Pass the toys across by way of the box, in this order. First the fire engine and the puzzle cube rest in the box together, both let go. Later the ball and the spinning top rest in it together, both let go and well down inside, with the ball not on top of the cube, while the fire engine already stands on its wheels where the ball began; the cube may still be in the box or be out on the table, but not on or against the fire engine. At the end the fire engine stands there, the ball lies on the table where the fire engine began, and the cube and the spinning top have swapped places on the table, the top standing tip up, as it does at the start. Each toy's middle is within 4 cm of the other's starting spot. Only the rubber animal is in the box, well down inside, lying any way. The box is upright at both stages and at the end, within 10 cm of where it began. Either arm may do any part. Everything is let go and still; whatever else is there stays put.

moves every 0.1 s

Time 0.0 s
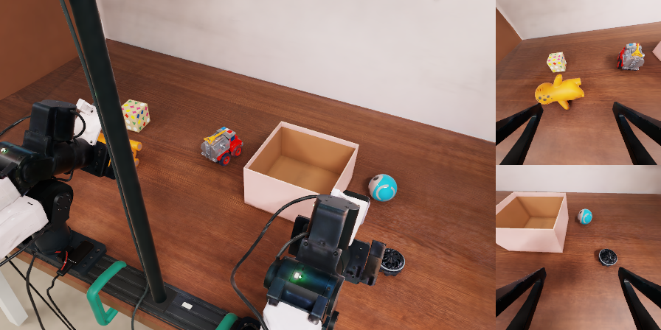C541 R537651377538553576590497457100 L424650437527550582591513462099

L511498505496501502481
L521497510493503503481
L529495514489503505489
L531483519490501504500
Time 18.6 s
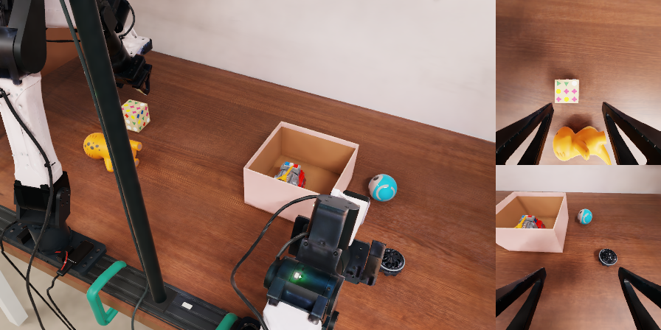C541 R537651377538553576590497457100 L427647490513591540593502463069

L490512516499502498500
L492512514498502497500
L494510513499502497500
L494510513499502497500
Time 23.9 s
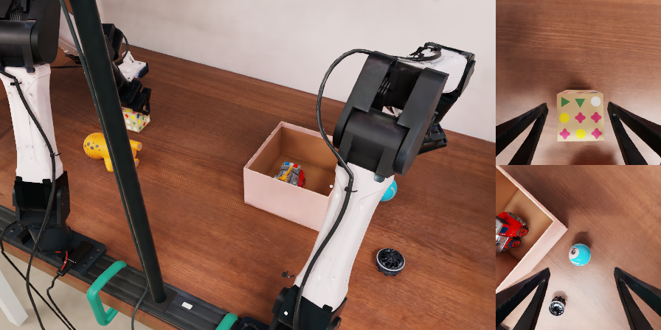C541 R570648427489594531596502528088 L422667497517590541592500461085

R498500504500497499500 L499510490497499500500
R497500504 L499510490497499500500
R496500503 L499508491
R497500503 L499504495
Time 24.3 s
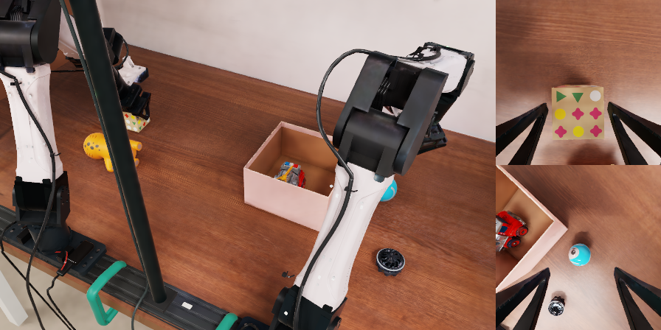C541 R569648427489594531596502529088 L422669494517591539592499461085

R498500504 L500502498
R499501502 L500500500
hold
hold
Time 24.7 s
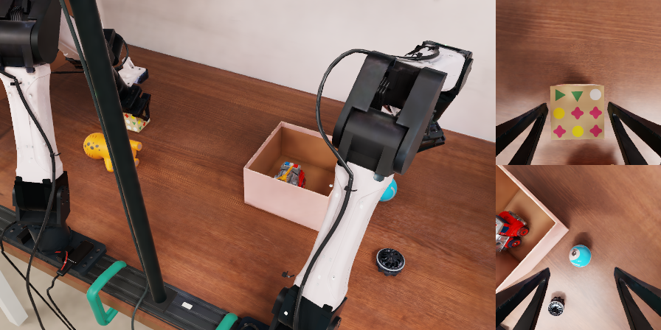C541 R569648428489594531595502530088 L422670494517591539592499462085

hold
L500499500500500501460
L500499500500500501460
L500499500500500501460
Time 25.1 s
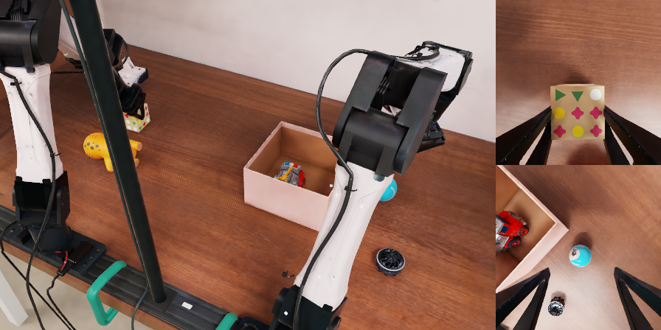C541 R569648428489594531595502530088 L421670494517591539593499462055

L500499500500500500460
L500499500500500500460
L500499500500500500460
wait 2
L504488501
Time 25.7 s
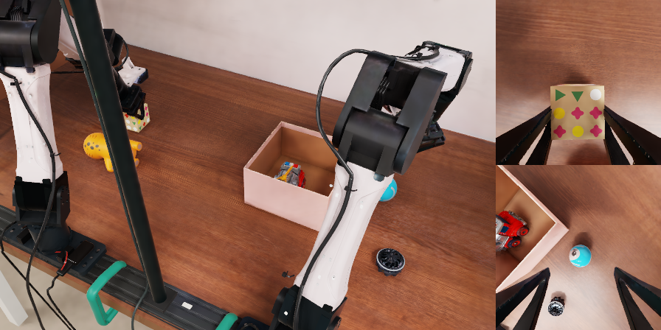C541 R569648428489594531595502530088 L421670494517591539593499462055

L509477502
L519469498501501500490
L529463496504501500490
L533458497507502499490
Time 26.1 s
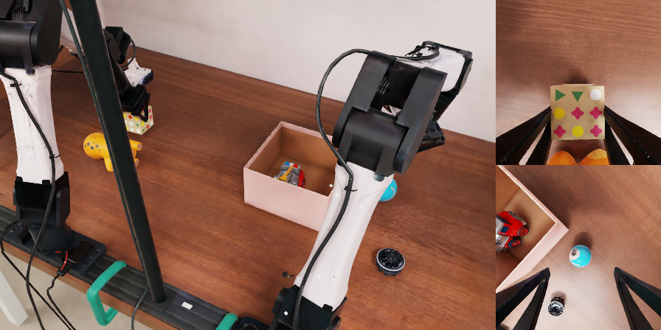C541 R569648428489594531595502530088 L426667489516593532592498461055

L535458497508500499490
L536462495508499499490
L539466492507499499490
L527472497506499499490
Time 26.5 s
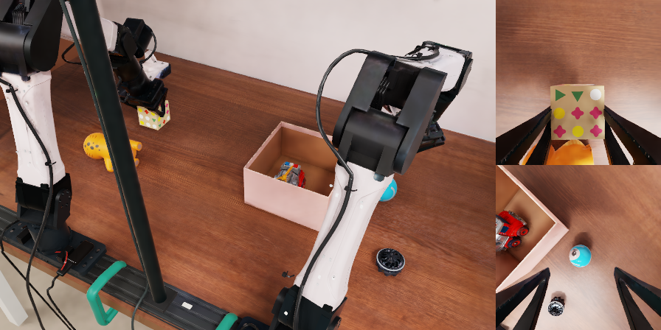C541 R569648428489594531595502530088 L439660484517593534591499458055

L527473496505498498490
L530473494505498499490
L538469492506499498490
L531468499508499497490
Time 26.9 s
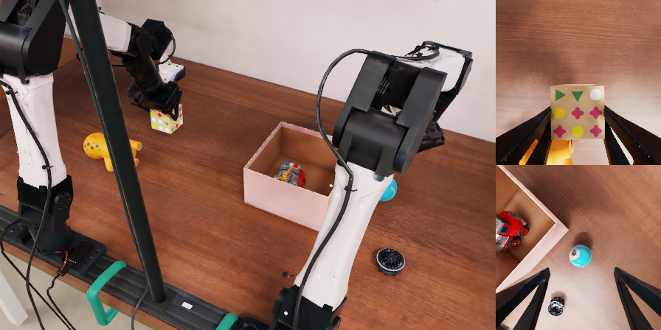C541 R569648428489594531595502530088 L448659478516593532591499458055

L530468499508498497490
L533468496507498498490
L540467493507498498490
L532469498507498497490
